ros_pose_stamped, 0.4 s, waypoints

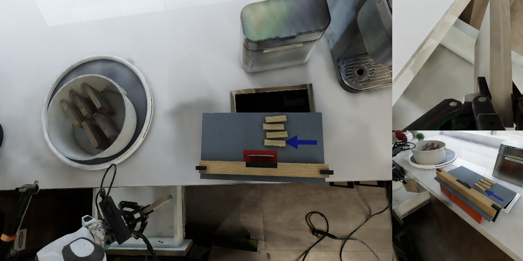R 315 125 17, 35 -48 -80, -78 -62 3, 17. Camera 456 -173 881, 17 17 -97, 9 -98 -16
pose: {position: {x: 0.3154, y: 0.1253, z: 0.0173}, orientation: {x: 0.857, y: -0.409, z: 0.276, w: 0.147}}
gripper: {position: 0.0171}

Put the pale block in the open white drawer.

pose: {position: {x: 0.3225, y: 0.1382, z: -0.0438}, orientation: {x: 0.864, y: -0.408, z: 0.263, w: 0.137}}
gripper: {position: 0.0000}
